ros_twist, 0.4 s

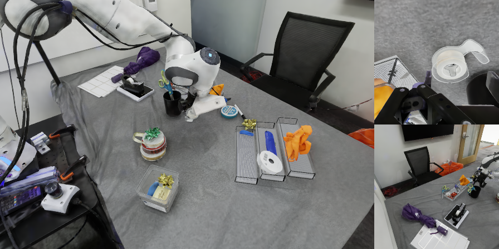R 682 -129 44, 7 41 -91, -98 20 2, 74. Camera 255 -730 624, 41 62 -67, 81 -58 -4

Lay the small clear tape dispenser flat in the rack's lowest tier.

twist: {linear: {x: 0.001, y: 0.012, z: -0.026}, angular: {x: 0.00, y: 0.00, z: -0.02}}
gripper: {position: 0.074}
